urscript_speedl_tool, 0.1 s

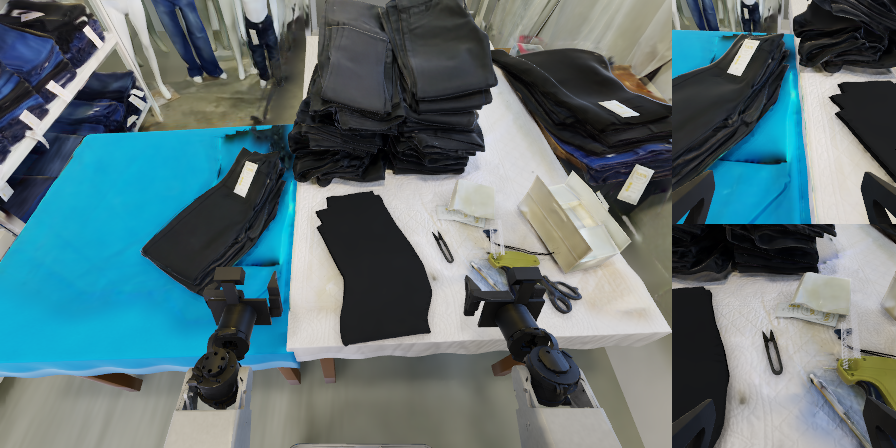R 301 619 286, -1 39 92, 100 1 1, 89. L -178 604 288, 2 35 94, 100 -3 -1, 89. Base. Head 0 55. Camera 775, -1 82 57, 100 2 0

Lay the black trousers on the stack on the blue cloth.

speedl(in_tool([0.000, 0.000, 0.000, 0.00, 0.00, 0.00]), a=5) # right
rq_move(3) # right
speedl(in_tool([0.000, 0.000, 0.000, 0.00, 0.00, 0.00]), a=5) # left
rq_move(3) # left
set_base([0.046, 0.011, 0.00])
set_head([0.00, 0.00])
